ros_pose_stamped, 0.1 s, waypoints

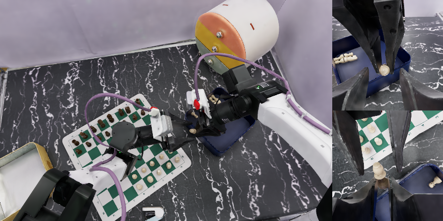R 331 -129 124, -1 78 -62, 98 -12 -17, 16. L 329 -102 140, 0 -100 8, -100 0 0, 46. Camera 144 2 754, 39 -7 -92, -18 -98 0
right_pose: {position: {x: 0.3306, y: -0.1286, z: 0.1238}, orientation: {x: -0.698, y: -0.569, z: -0.272, w: 0.340}}
right_gripper: {position: 0.0159}
left_pose: {position: {x: 0.3286, y: -0.1023, z: 0.1398}, orientation: {x: 0.480, y: -0.481, z: 0.518, w: 0.519}}
left_gripper: {position: 0.0455}

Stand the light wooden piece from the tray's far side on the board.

right_pose: {position: {x: 0.3324, y: -0.1301, z: 0.1213}, orientation: {x: -0.700, y: -0.569, z: -0.267, w: 0.338}}
right_gripper: {position: 0.0000}
left_pose: {position: {x: 0.3307, y: -0.1025, z: 0.1426}, orientation: {x: 0.479, y: -0.477, z: 0.524, w: 0.517}}
left_gripper: {position: 0.0475}
